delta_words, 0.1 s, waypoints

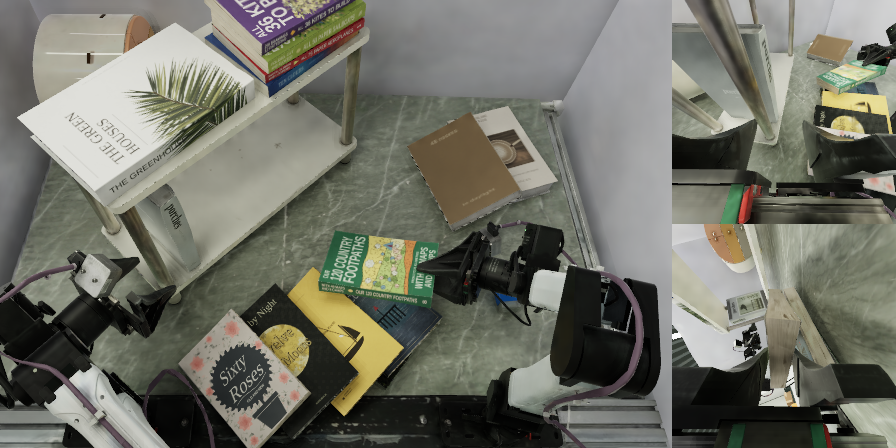R 194 866 423, -86 30 40, 20 94 -28, 33. L -253 758 358, 57 10 82, 82 3 -57, 69. Camera 957, 3 86 52, 100 -4 0

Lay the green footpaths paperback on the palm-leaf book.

R up 24 away 12 tipaway 2 ccw 1 tipleft 1 close 23 L left 14 down 11 away 2 tipnear 4 ccw 5 tipleft 1 open 1
